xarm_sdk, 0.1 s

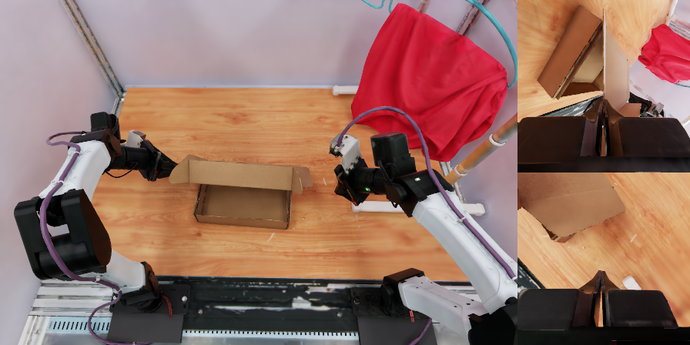R 245 -171 156, 44 54 -72, 76 -65 -2, 0. L 302 238 158, 34 -67 -66, 57 -41 71, 2. Camera -117 12 855, 51 2 -86, 2 -100 -2
right.set_servo_cartesian([244.8, -171.4, 155.6, -178.3, -44.0, 48.3])
right.set_gripper_position(0)
left.set_servo_cartesian([302.3, 237.9, 157.9, 132.8, 13.9, 39.8])
left.set_gripper_position(17)

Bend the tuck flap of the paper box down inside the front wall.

right.set_servo_cartesian([244.6, -171.5, 155.5, -178.3, -44.0, 48.3])
left.set_servo_cartesian([295.3, 245.3, 140.8, 130.0, -3.7, 35.4])
left.set_gripper_position(0)
